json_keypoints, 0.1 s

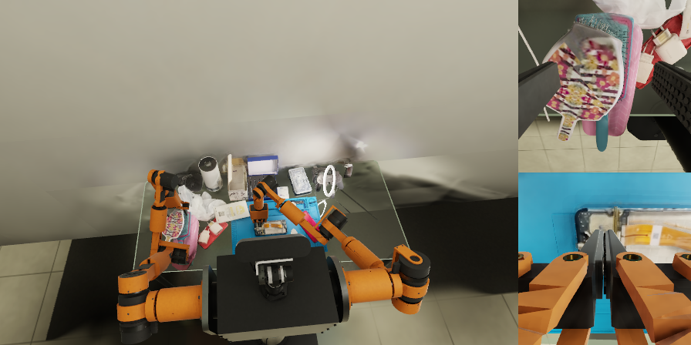R 435 15 42, -1 1 -100, -1 -100 -1, 1. L 452 385 206, -1 -2 -100, -2 -100 2, 73. Camera -150 30 1440, 54 -2 -84, -9 -100 -3
{"right": {"points": [435.8, 14.7, 161.6, 435.2, 25.6, 41.6, 435.0, 5.1, 41.5]}, "left": {"points": [453.5, 387.7, 325.8, 451.5, 339.0, 206.8, 453.0, 431.6, 204.9]}}

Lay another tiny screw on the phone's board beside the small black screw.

{"right": {"points": [435.0, 14.5, 154.1, 434.5, 25.3, 34.1, 434.3, 5.3, 34.0]}, "left": {"points": [453.5, 387.7, 325.8, 451.6, 339.0, 206.8, 453.1, 431.5, 204.9]}}
